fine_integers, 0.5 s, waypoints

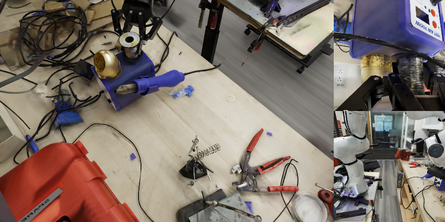R 683 24 175, 68 45 -58, -55 83 0, 38. Camera 901 413 653, -30 -34 -89, -74 67 -1
68257,2448,17495,-6347,21121,3310,3820

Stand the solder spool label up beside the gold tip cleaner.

68673,2579,15895,-6423,21105,3340,7718
